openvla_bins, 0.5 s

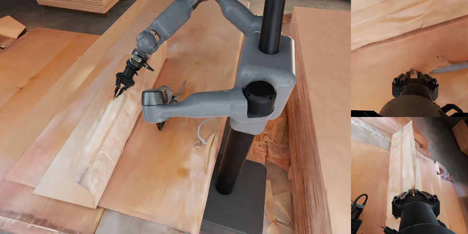R -290 -100 1148, -54 75 39, -84 -49 -23, 9. L -88 64 1406, -14 59 79, 51 -64 57, 25. Camera 1106, 0 -67 -75

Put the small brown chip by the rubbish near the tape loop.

128 128 128 128 128 128 0 165 130 87 132 150 159 0
